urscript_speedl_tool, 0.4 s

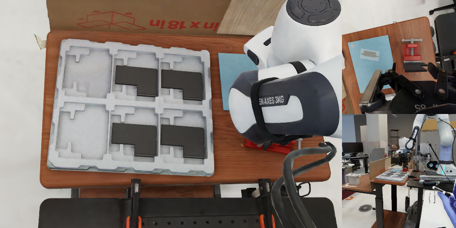R 343 766 342, 25 97 -4, -14 0 -99, 78. Camera 851, 15 91 40, 99 -16 0

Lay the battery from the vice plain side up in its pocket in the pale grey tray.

speedl(in_tool([0.007, 0.000, 0.005, 0.00, -0.71, 0.00]), a=5)
rq_move(25)
